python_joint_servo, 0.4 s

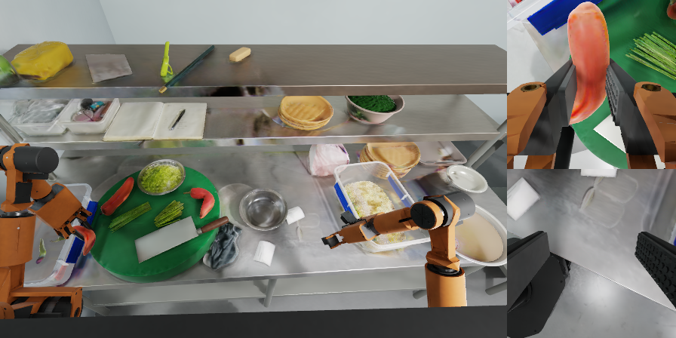R joints 114 -76 -93 -114 27 114 -12, 387 -269 178, 34 18 -92, 46 -89 0, 72. L joints -108 -83 91 -111 -9 129 -72, 412 483 168, 0 0 -100, 92 -39 0, 22. Torso joints 54. Base. Camera 58 1 853, 66 -4 -75, -3 -100 2
right.servo_j([1.985, -1.329, -1.621, -1.997, 0.467, 1.998, -0.203])
right.gripper.move(0.072)
left.servo_j([-1.881, -1.455, 1.594, -1.943, -0.152, 2.248, -1.249])
left.gripper.move(0.022)
torso.move(0.054)
base.move(0.000, 0.000, 0.000)

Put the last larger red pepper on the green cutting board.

left.servo_j([-1.801, -1.577, 1.652, -1.890, -0.013, 2.114, -1.309])
left.gripper.move(0.016)
base.move(0.000, 0.000, -0.001)
